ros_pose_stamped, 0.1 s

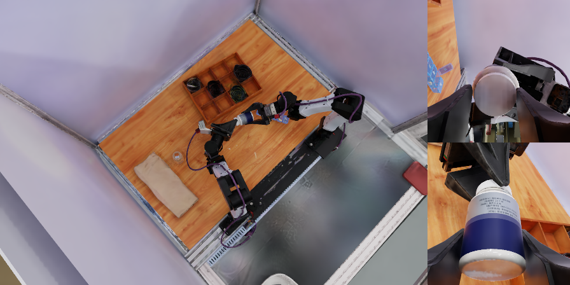R 302 -23 179, 36 93 2, 84 -34 42, 49. L 327 36 179, 40 -92 -2, 3 -1 100, 38. Camera 90 399 1467, 17 -17 -97, -68 -73 1
right_pose: {position: {x: 0.3022, y: -0.0227, z: 0.1789}, orientation: {x: -0.480, y: -0.509, z: -0.662, w: 0.268}}
right_gripper: {position: 0.0494}
left_pose: {position: {x: 0.3265, y: 0.0360, z: 0.1793}, orientation: {x: 0.697, y: 0.152, z: 0.135, w: 0.688}}
left_gripper: {position: 0.0381}

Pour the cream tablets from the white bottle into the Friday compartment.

right_pose: {position: {x: 0.3034, y: -0.0221, z: 0.1822}, orientation: {x: -0.591, y: -0.386, z: -0.570, w: 0.420}}
right_gripper: {position: 0.0360}
left_pose: {position: {x: 0.3273, y: 0.0352, z: 0.1815}, orientation: {x: 0.696, y: 0.147, z: 0.137, w: 0.690}}
left_gripper: {position: 0.0259}
